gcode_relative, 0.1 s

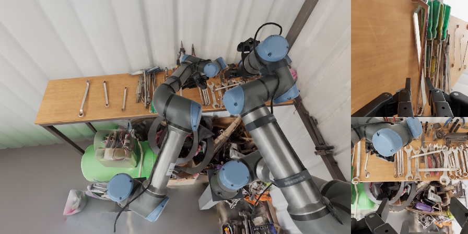R 375 -316 419, 46 -3 -89, -2 -100 2, 88. L 645 -95 69, 1 78 -63, 2 63 78, 23. Camera -177 7 1050, 51 -3 -86, -10 -99 -2

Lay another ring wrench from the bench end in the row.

T2 G91 G1 X-0.5 Y-4.4 Z-5.5 A0.0 B0.0 C0.0 S0.0
